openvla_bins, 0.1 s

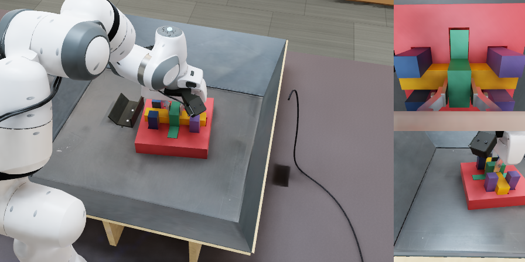R -70 -65 1373, 1 66 75, 99 9 -9, 31. Camera 1076, 0 -66 -75

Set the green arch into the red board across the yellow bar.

128 126 126 128 129 128 207
